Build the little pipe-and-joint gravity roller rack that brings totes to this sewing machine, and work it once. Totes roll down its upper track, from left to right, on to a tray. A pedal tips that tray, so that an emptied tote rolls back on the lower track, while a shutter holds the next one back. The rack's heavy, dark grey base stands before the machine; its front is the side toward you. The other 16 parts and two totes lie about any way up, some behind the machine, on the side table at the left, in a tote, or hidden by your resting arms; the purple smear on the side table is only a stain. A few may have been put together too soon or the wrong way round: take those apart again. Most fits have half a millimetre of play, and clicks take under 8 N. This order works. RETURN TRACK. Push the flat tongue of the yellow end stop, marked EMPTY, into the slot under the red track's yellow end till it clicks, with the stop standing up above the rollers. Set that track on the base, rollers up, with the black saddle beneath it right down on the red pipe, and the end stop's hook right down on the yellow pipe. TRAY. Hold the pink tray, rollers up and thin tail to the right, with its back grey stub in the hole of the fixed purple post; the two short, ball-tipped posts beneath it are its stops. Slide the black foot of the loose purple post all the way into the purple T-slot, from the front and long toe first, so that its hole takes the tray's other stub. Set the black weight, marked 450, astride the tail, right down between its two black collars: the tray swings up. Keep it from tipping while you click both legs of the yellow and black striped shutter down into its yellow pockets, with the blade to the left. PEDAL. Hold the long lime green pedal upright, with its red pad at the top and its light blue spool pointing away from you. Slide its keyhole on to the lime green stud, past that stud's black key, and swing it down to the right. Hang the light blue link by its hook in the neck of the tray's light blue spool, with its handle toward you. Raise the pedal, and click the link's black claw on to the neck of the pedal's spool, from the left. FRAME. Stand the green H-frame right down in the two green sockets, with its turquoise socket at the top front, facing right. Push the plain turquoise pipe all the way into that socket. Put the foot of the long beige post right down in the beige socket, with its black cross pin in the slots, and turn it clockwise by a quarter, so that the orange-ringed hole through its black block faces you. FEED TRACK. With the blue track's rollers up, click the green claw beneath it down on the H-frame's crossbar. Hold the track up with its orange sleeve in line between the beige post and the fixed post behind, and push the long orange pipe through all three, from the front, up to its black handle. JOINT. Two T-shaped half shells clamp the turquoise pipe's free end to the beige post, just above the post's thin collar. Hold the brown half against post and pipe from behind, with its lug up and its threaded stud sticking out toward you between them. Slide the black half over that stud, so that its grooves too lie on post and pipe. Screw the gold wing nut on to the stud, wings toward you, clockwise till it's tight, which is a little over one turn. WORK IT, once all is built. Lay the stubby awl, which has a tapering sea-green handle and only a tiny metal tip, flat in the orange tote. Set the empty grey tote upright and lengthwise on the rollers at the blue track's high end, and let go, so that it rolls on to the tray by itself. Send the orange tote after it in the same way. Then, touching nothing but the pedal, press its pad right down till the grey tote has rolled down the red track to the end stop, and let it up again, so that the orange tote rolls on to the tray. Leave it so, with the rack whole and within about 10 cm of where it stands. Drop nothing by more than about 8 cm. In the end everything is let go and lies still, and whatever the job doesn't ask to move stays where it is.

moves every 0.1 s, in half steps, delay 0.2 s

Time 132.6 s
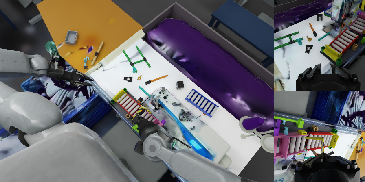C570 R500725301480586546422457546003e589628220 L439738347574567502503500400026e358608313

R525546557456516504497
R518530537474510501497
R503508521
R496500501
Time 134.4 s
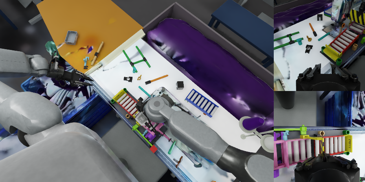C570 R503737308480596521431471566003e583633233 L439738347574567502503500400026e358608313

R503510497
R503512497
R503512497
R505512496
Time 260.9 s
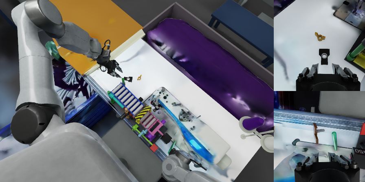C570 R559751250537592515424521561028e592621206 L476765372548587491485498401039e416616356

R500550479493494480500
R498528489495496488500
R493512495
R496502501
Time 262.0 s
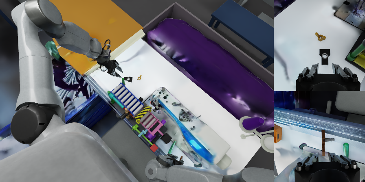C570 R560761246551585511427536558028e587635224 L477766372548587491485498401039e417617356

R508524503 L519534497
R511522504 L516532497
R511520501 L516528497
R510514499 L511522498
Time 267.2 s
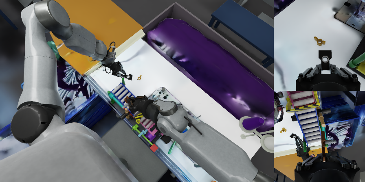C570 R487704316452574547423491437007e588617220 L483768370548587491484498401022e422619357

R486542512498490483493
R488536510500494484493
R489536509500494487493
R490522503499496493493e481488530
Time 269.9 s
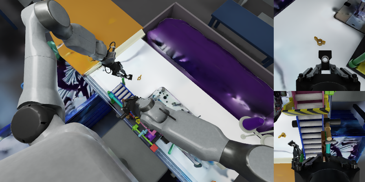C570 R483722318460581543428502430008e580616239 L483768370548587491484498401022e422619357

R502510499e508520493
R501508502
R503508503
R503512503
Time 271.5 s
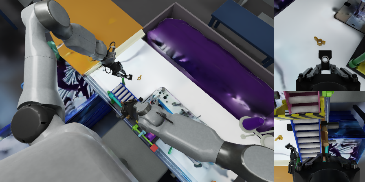C570 R481727316461581543428502430008e581623239 L482766371548587492483500401022e416614355

L482452497510504499490
L464404492521508497490
L472378482526508494490
L481374472525510492490
L494372471529510488490e402418434
L499372472534510484490e427412431
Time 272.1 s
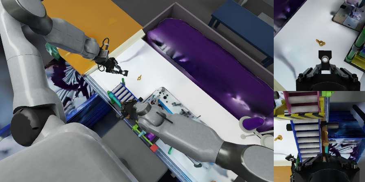C570 R481727316461581543428502430008e581623239 L475746370550587504477517404022e404601349

L513388460539516477490
L516404460546522477490
L508438448543522474490
L507460447541524468490
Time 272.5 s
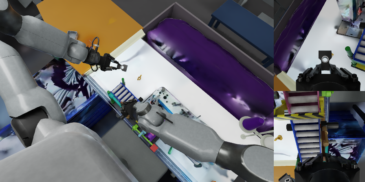C570 R481727316461581543428502430008e581623239 L477722366563574523472550418022e393588339

L491474437535524464490
L480474433536524462490
L464480421533520459490
L450484414530516458490
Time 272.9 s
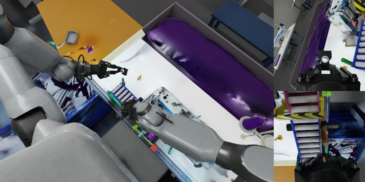C570 R481727316461581543428502430008e581623239 L478712352588539526479582447022e386596338

L441504403527512458490
L441520398527510458490
L447548398525506465490
L455564401526502472490
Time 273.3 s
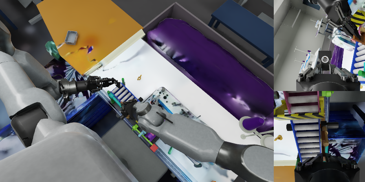C570 R481727316461581543428502430008e581623239 L470710333597506522502594466022e377617336

L471570414524500482490
L484574426521500490490
L499562446519496497490
L509554458517494504490
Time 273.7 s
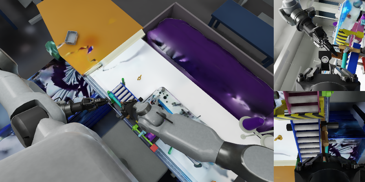C570 R481727316461581543428502430008e581623239 L465723312597487520517597484022e367647324

L519538470513496510490
L523528480512494514490e485518468
L524516488510494512490e484506472
L522508492508494512490
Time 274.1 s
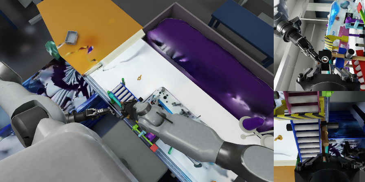C570 R481727316461581543428502430008e581623239 L469731306597491522510599494022e365656318

L525506495508494512490
L525504492506494510490
L515502495502498506490
L504498499e492496491
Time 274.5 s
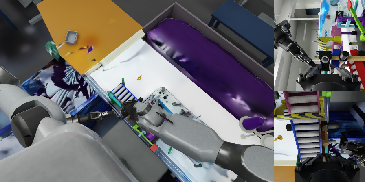C570 R481727316461581543428502430008e581623239 L473733305597499526501600500022e364657315

Le492496491
hold
hold
hold
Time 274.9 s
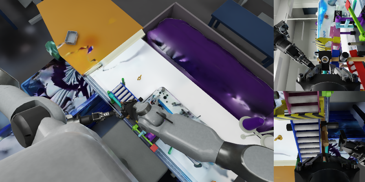C570 R481727316461581543428502430008e581623239 L474733305597499526501600500022e363657314

L503500503498498501490
L507498505
L509498508
L509498511
L509498513e492500488
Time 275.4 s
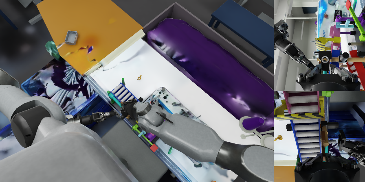C570 R481727316461581543428502430008e581623239 L475733305596500527500600499022e363657314

L508498512e490500485
L506500510500496500490
L508500509
L509498508
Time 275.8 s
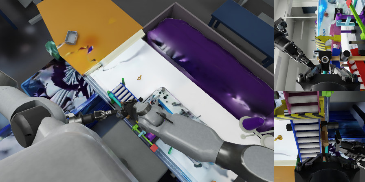C570 R481727316461581543428502430008e581623239 L477733307596500527500600499022e362657312

L509498511
L510498512
R496498498 L500500500
R493498495 L500500500
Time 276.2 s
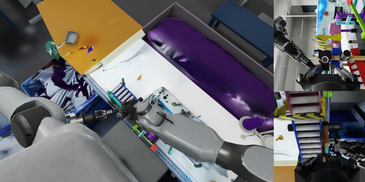C570 R482727316461581544428503431008e581623239 L478733308596501528500600499022e362657312

R493498495
R496498498
R496498498
R495498497 L498500501500498500490
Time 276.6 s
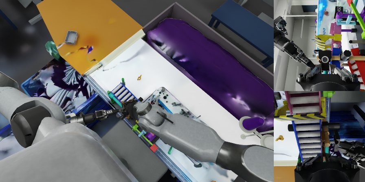C570 R482727316461581543428503431008e581623239 L478733308596500528500600499022e362658312

R496498498 L498500501500494500490
R496500498 L500500503502496499490
L500500500
L500500500
hold
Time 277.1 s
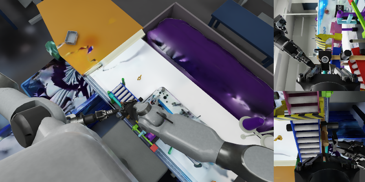C570 R481727316460581543428502430008e581623239 L478733308595500530501600499022e362658311

hold
L499500498498496501490
L497500500498494501490
L500500500500498500490
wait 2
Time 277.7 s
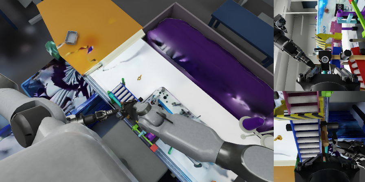C570 R481727316460581543428502430007e581623239 L477733308595500532500600499022e362659310

hold
hold
L497500497
L495500494
L495500494
L496500495
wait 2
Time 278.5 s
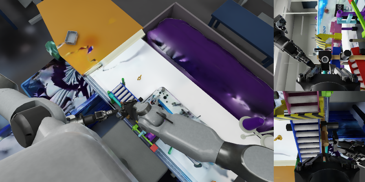C570 R481727316460581543428502430007e581623239 L477733308595500532500600499022e362659310

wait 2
L503500503498504501490
L505500506498506501490
L506500510
L508500509
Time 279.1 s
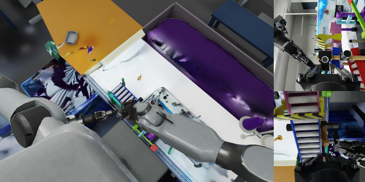C570 R481727316461581543428502430008e581623239 L477733308596501529500600499022e362658311

L509500511
L510500512
L510498512e492498488
L500500500
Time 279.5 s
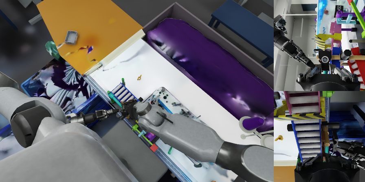C570 R482727316461581543428502431008e581623239 L479733309596501529500600499022e362658311

L500500500
hold
L503500503
hold
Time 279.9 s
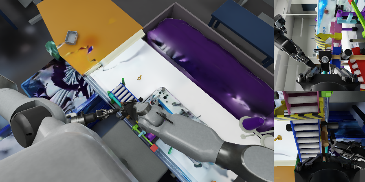C570 R481727316460581543428502430008e581623239 L479733309596500529500600499022e361658310

hold
L501500502500496500490
L498500501500488500490
L500500503502492499490
L503500503505500496490
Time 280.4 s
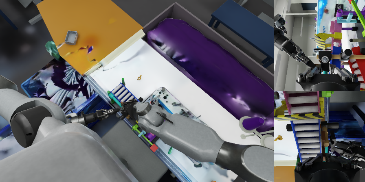C570 R481727316461581543428502430008e581623239 L479733309594500533500600499022e361659308

L504500505503506497490e495500491
L505500506500506500490e493492495
L504498507498502504490
R496498498 L502500506497500505490
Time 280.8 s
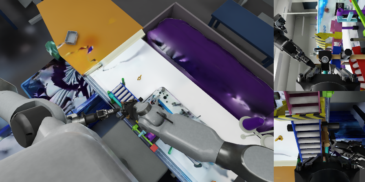C570 R482727316461581543428502431008e581623239 L479733310595499530501600500022e360659307

R496498498 L504498505495498504490
R496498498 L505498506497494503490
R495498497 L500500500500500500490
R495498497 L500500500500500500490
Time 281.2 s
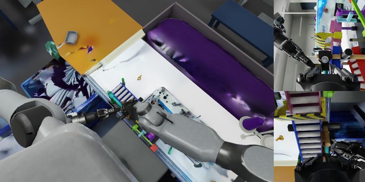C570 R482727316461581544428503431008e581623239 L480733310595503531498600498022e360658308

R495498497
R496498498 L500500503
R495498497 L497498503
R495498497
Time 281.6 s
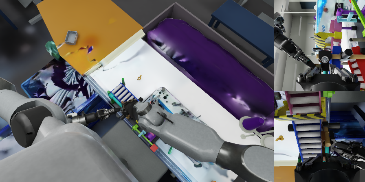C570 R482727316461581543428503431008e581623239 L480733310595502531498600498022e360658308

R496500498
hold
hold
L497498503503490497490
L496498501505482496490
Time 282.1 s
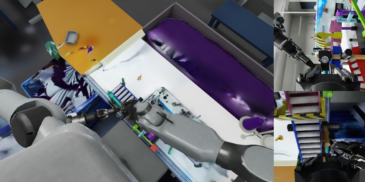C570 R482727316461581543428503431008e581623239 L479733310595503531498600497022e360658307

L497502500505488496490
R503502500 L500500500500500500490
R504502502 L500500500500500500490
R504502502
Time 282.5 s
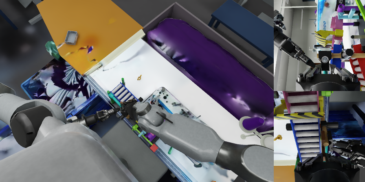C570 R481727316460581543428502430008e581623239 L479733310593500537500600500022e359661303

R504500502
hold
hold
L497500500500502500490
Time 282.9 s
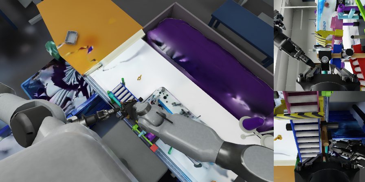C570 R481727316460581543428502430008e581623239 L479733310593500538500600500022e359661303

L497500500500504500490
L498500501503504497490
L503500503505504496490e495506485
L504502505502506499490e494500490
L502500506498508501490
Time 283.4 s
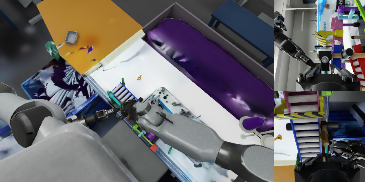C570 R481727316460581543428502430008e581623239 L479733310593498535502600501022e359660304

L502500506498504504490
L504500507497502505490
L504500505495498504490
L502500506497494503490e492500481
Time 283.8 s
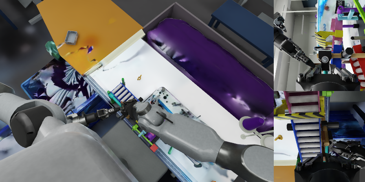C570 R481727316461581543428502430008e581623239 L480733311595500533500600500022e359660303

L502500506500496500490e491506474
L502500506503500497490
L501500504
hold
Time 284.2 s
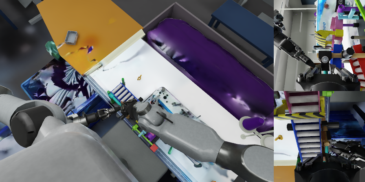C570 R481727316461581543428502430008e581623239 L480733311594500535500600500022e358660301

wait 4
L500500500
L499500498502502499490
L500500500503502497490
L501502502503504497490
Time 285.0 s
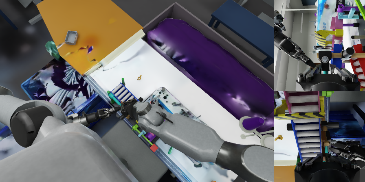C570 R481727316460581543428502430008e581623239 L480733311594499534501600500022e358660301

L501502502500506497490
L501502502500506500490e497496500
L501500502498504504490e494490500
L501500502494500505490
